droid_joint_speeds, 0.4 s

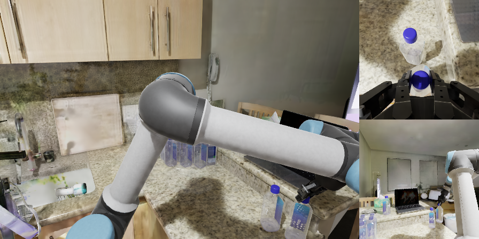R joints -234 -63 77 -88 -65 -122, 551 -346 419, 19 45 -87, 90 -43 -2, 29. Camera -174 -468 882, 70 65 -31, 68 -73 0

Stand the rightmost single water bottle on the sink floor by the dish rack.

[-0.27, -0.10, -0.36, 0.62, 0.06, -0.15, 1.00]
